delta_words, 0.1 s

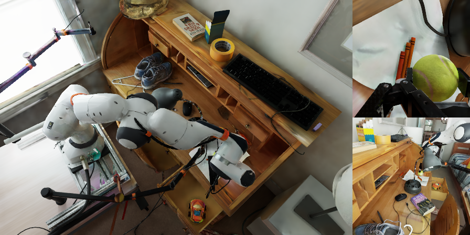R 219 1190 446, -18 81 56, -8 -58 81, 62. Camera 1446, 0 86 50, 100 0 0

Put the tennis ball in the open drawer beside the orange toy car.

R left 36 up 3 near 31 tipnear 1 cw 3 tipleft 4 close 40
